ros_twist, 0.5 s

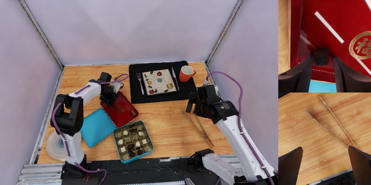R 229 -304 184, 55 -23 -80, -35 -94 3, 84. L 384 183 22, 23 -22 -95, -67 -74 1, 37. Camera -99 23 874, 55 -3 -83, -5 -100 1

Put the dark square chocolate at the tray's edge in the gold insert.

right_twist: {linear: {x: 0.000, y: 0.000, z: 0.000}, angular: {x: 0.00, y: 0.00, z: 0.00}}
right_gripper: {position: 0.084}
left_twist: {linear: {x: -0.001, y: -0.001, z: 0.001}, angular: {x: 0.00, y: 0.01, z: 0.00}}
left_gripper: {position: 0.037}
